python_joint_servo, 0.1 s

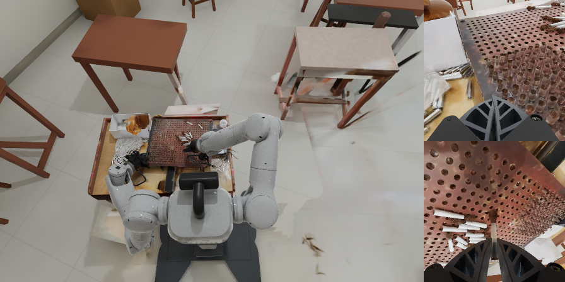R joints 28 -82 -54 -108 -25 5 10, 410 89 140, 33 51 -80, -52 80 30, 7. L joints 107 -76 -122 -107 10 30 -60, 400 342 64, 73 -32 -60, -41 -91 -1, 0. Camera -161 -47 1291, 46 0 -89, -2 -100 -1
right.servo_j([0.483, -1.425, -0.940, -1.894, -0.438, 0.096, 0.180])
right.gripper.move(0.007)
left.servo_j([1.865, -1.319, -2.125, -1.866, 0.176, 0.518, -1.045])
left.gripper.move(0.000)

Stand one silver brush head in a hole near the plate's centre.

right.servo_j([0.561, -1.542, -1.045, -1.890, -0.782, 0.097, 0.113])
right.gripper.move(0.000)
left.servo_j([1.863, -1.320, -2.123, -1.857, 0.178, 0.513, -1.043])
